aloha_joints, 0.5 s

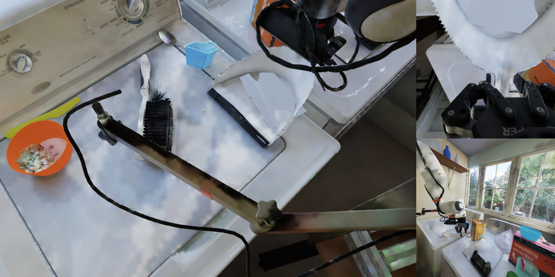R joints 17 8 13 -136 -31 138 120, 199 -448 64, -28 -12 -95, 41 -91 0, 46. Camera 566 -62 533, -13 -44 -89, -96 28 0
[0.301, 0.134, 0.221, -2.380, -0.541, 2.411, 2.093, 0.54]

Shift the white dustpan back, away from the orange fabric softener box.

[0.299, 0.134, 0.220, -2.377, -0.525, 2.406, 2.085, 0.07]
